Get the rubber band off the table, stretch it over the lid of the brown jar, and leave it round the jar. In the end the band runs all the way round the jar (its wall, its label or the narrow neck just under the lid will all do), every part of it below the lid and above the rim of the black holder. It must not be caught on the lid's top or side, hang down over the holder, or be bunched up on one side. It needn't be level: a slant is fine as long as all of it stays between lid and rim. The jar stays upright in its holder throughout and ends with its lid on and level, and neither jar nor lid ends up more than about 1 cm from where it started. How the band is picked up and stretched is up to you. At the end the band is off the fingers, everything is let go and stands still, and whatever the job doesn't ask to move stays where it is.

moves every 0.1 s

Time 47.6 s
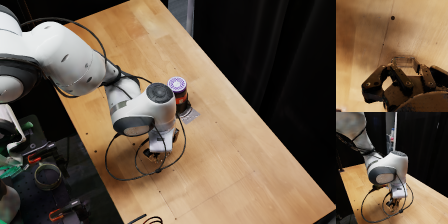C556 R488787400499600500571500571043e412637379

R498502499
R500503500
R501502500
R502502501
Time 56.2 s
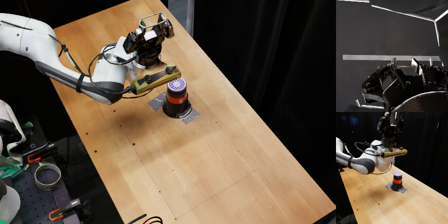C556 R485653421514404475588501547043e359692438

R490482520490496493500
R491491518495496496500
R489494518497495497500
R489495517498495497500
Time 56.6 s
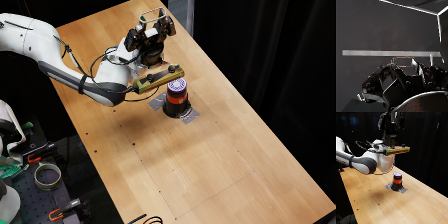C556 R485651422511403480588500547043e361692438

R489495517498496497500
R491496515498497498500
R493497511498498499500
R497499506
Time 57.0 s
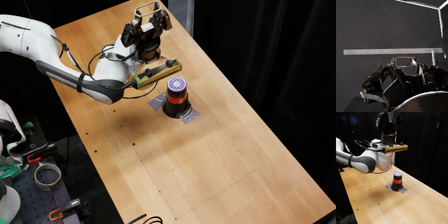C556 R483650426510402482587500550043e359694438

hold
R502500498
R503500496
R504500496
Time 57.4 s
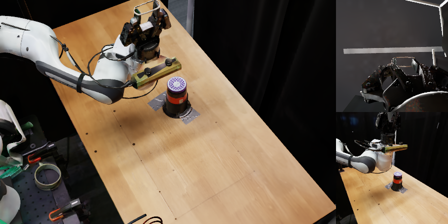C556 R482650426509402483587500550043e358695438

R503501496
R503501498
R502501498
hold
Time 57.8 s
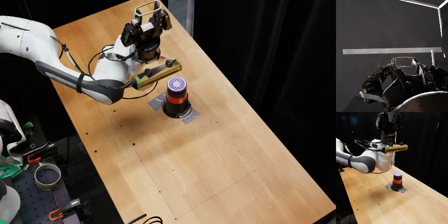C556 R483650426510402483587500550043e358695438

hold
hold
R500500499501500500475
R500500499501500500475
R500500499501500500478
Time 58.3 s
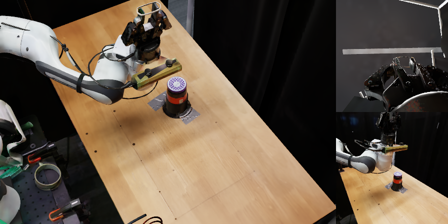C556 R483650426510402483587500550025e358695438

R500500499501500500488
hold
hold
hold
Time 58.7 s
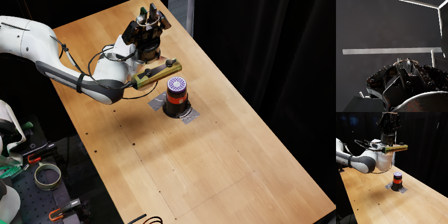C556 R483650426510402483587500550017e358695438

hold
hold
hold
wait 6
R500500500500500500530
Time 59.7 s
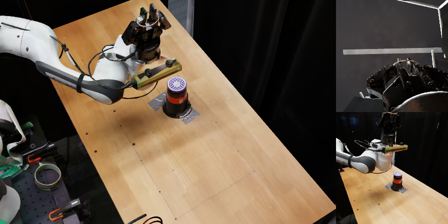C556 R483650426510402482587500550019e358695438

R500500500500500500530
R500500500500500500527
R500500500500500500518
R500500500500500500508
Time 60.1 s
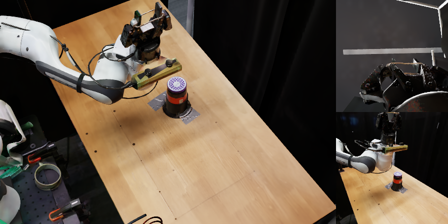C556 R483650426510402482587500550048e358695438

hold
hold
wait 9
R501514503510499506500
R503528506520498513500
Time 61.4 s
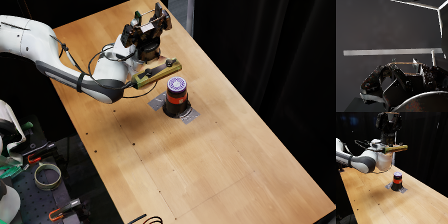C556 R483651426512403479586499551047e358693438

R504541510529497519500
R503547513533497524500
R503549513535496526500e483442488
R506550510535497527500e491439485
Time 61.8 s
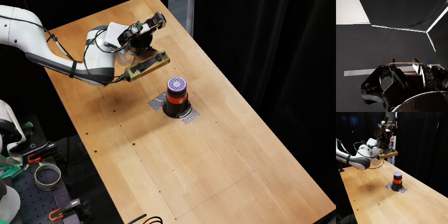C556 R483664430530418452584498555047e352684436

R509551506536497527500
R511552505536497527500
R510563514535497528500
R508575526533496529500
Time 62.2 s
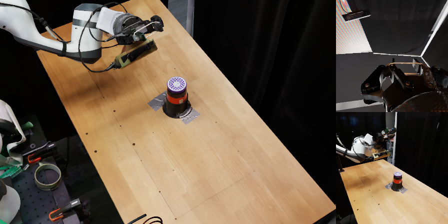C556 R485678433548449429582497558047e352670433

R506585535532496530507
R506590540531496529507
R507591541531496529508
R508591541530496529500e535485495
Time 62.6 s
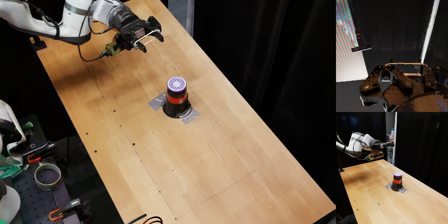C556 R485702445561490421579497561056e357663430

R508591541530496529506
R506592541530496529500
R508588531524495525511
R510584520517495520507
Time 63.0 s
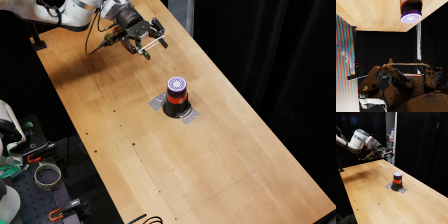C556 R488724457562528427577496564066e366660429

R511583510511494516513
R510585505508494514507
R510586503507494513513
R509588501506494512507
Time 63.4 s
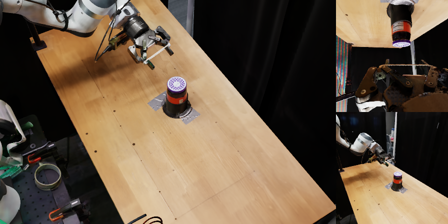C556 R492742462562545436573496568080e373661429

R508573494504495510506
R506559488501497508500
R505546484500499506500
R503541483500499506500
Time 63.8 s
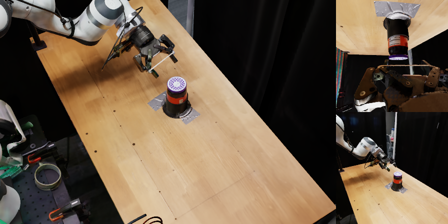C556 R496752462562551440571496570083e376663429

R500536485499499505500
R498534486498499505500
R495531487497499505500
R494531488497499505500
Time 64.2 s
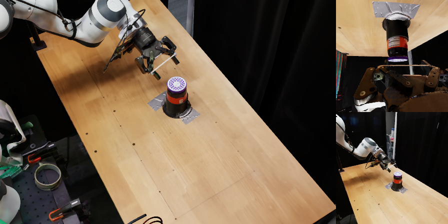C556 R497754461561552441571496570083e377663429

R494530487497499505500
R495530487497499504500
R497525488497499503500
R499517492497500502500
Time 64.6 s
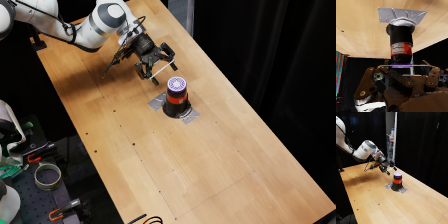C556 R495760458560553440571499570083e377664430

R500508497
hold
R502497503
R502496503
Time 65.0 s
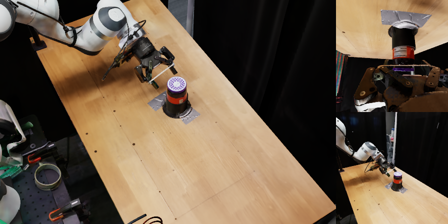C556 R495762458559553439571501570083e377666430

R502496503
R501497501
hold
hold
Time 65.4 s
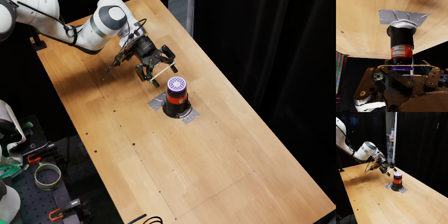C556 R496761458560553440571500570083e378666430

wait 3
R508501489
R516502481
R517502481
R516503483
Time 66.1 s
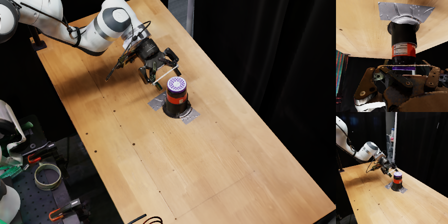C556 R499761454558553438573501569083e380666430

R514503488501498500500
R512503490501497500500
R511503490501497500500
R511504490504497503500
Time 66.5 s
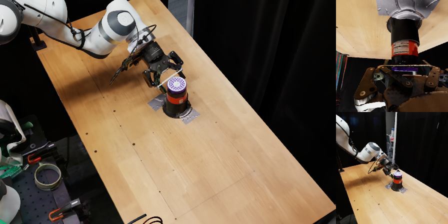C556 R502762451557554439573501569083e382666429

R510504490506497506500
R509504489509498508500
R506502489510498509500
R501501492509499508500
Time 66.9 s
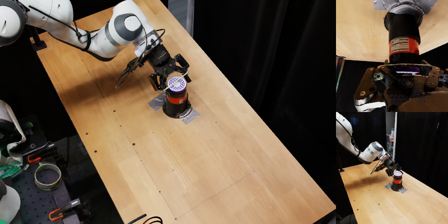C556 R507763448555560442572501570083e385664427

R498502494511499511500
R496504495513499513500
R497505494515499515500
R499504492516499516500
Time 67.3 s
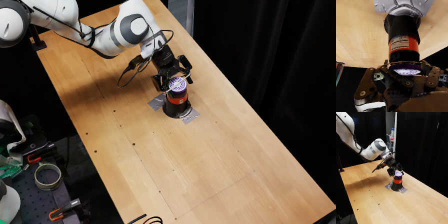C556 R508765448548572449572501569083e390659423

R498502492513499512500
R496500493509498507500
R494500495505498504500
R493501497503498502500
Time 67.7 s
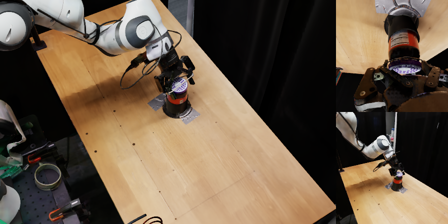C556 R509764447543579455572501570083e393655419

R493502496
R495502495
R496501494
R497499495
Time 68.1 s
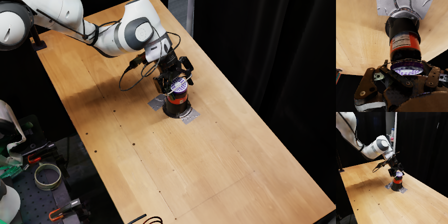C556 R508765447542580457571500571083e393654418

R498499497
R499499498
hold
hold
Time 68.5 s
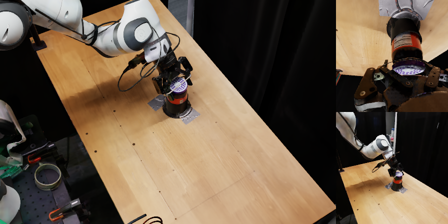C556 R507765446542581458571500571083e393653418

hold
hold
hold
hold
hold
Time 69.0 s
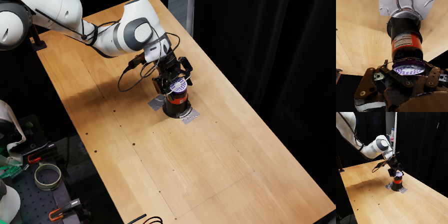C556 R507765446542580458571500571083e393653418

hold
hold
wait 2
R503501498503501503500
R505502496506501506500
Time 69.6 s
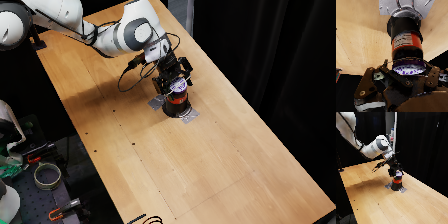C556 R507765446541581458571501571083e394652417

R508502494509501509500
R509501494511500511500
R508500495512500512500
R506501495511500511500
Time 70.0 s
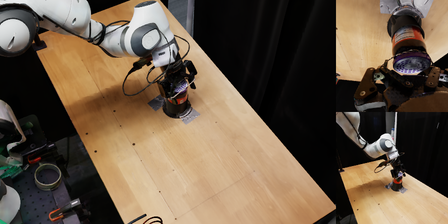C556 R510766443534587465571501571083e399650412

R506501496511500510500
R506502496511500510500
R505504498511500511500
R505506499512501511500
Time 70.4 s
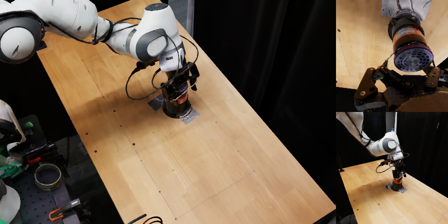C556 R510767443525593474570501571083e403649407

R505507499513501512500
R504508499513501512500
R504508499512501512500
R503508498511501512500
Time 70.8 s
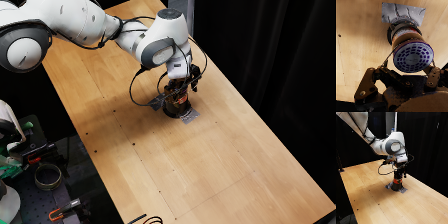C556 R510770443514598486570500571083e408648403

R502508498510501512500
R502509498510501511500
R503507497507501508500
R504506496504501505500
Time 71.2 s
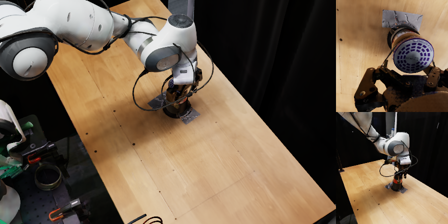C556 R509771444506600494570500571083e412649399

R504505496502501504500
R504505496501501503500
R505505496501501503500
R506505495
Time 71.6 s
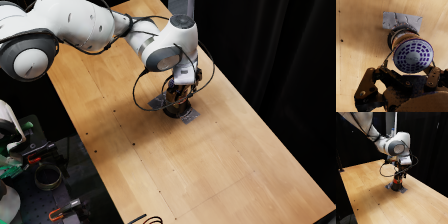C556 R509771444504600495570501571083e412649399

R506505495
R506506496
R505505497
R504505498
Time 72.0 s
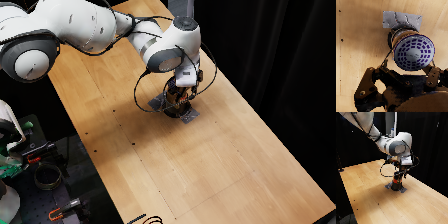C556 R509771444502600496570501571083e413649398

R504504498
R504504498
R504504498
R504504498
R504504498
R504504498
R504504498
R504504498
R504504498
R504504498
R504504498
R504504498
R505503497503501502500
R506503495506501506500
R508502494508500508495
R510502493509500509495
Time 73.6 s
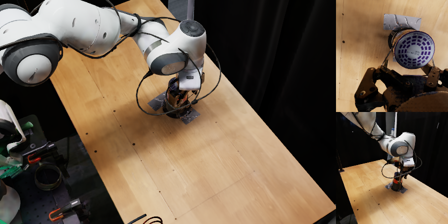C556 R509771443496600503571501571079e415650396

R510500494509500510481
R509499495510500510485
R510499496510500510473
R510499496509500509483
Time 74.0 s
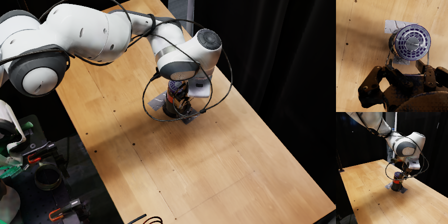C556 R510769442485598514570501571058e420651392

R509500496509500509469
R508501498509501509476
R507502499509501510469
R507503499509501510479
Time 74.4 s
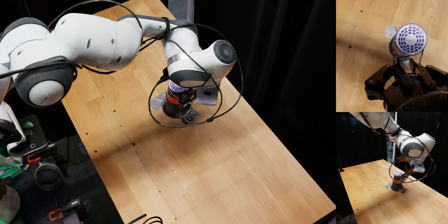C556 R510767442474593525570501571022e424654387

R507504500511501512487
R506504502514501514500
R505504504516500516500
R506504505517500517500
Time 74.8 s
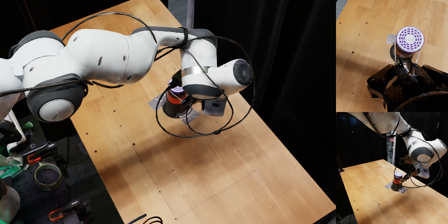C556 R509766441460583538570501571014e431661382

R507504505517501518500
R507505506516501517500
R507505506516501517500
R507505506516501517500
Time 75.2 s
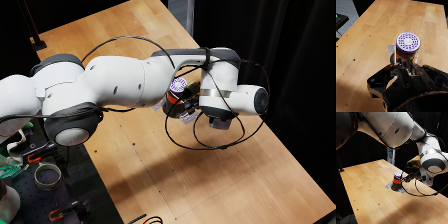C556 R509764441446565553570500571014e438673376

R509505504511501513500
R511507502506501508500
R510507503502501505500
R509505504500501504500
